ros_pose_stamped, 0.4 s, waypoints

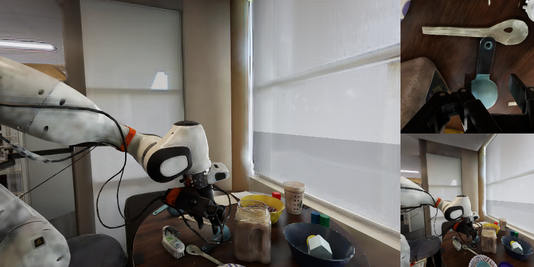R 444 -36 72, 24 13 -96, -48 88 0, 50. Camera 163 -554 410, 45 89 -7, 89 -45 -2
pose: {position: {x: 0.4440, y: -0.0360, z: 0.0718}, orientation: {x: -0.244, y: 0.960, z: 0.034, w: 0.135}}
gripper: {position: 0.0504}

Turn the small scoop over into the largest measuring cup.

pose: {position: {x: 0.4484, y: -0.0314, z: 0.0408}, orientation: {x: -0.239, y: 0.961, z: 0.035, w: 0.135}}
gripper: {position: 0.0500}
